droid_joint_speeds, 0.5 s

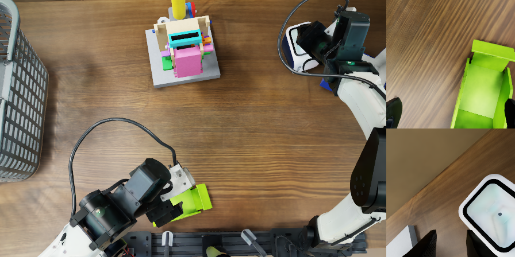R joints -5 106 71 -1 -13 38, 524 -260 161, 80 14 -58, -29 -75 -60, 28. L joints -46 45 33 -50 3 14, 136 101 125, 30 -38 -87, -87 -49 -9, 89. Camera 44 41 903, 29 0 -96, -2 -100 0

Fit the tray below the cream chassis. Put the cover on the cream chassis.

[-0.06, 0.02, 0.12, -0.32, 0.37, -0.34, 0.73, -0.03, -0.17, -0.28, 0.07, 0.21, 0.21, 0.13]
